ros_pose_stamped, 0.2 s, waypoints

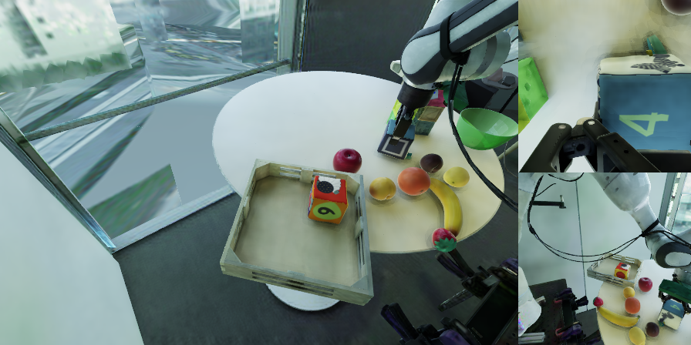R 594 -220 57, 0 0 -100, -50 87 0, 68. Camera 315 448 518, 58 -38 -72, -55 -84 0
pose: {position: {x: 0.5942, y: -0.2205, z: 0.0571}, orientation: {x: -0.259, y: 0.966, z: -0.002, w: 0.001}}
gripper: {position: 0.0682}

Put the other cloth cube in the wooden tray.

pose: {position: {x: 0.5932, y: -0.1644, z: 0.1108}, orientation: {x: -0.254, y: 0.967, z: 0.003, w: -0.002}}
gripper: {position: 0.0279}
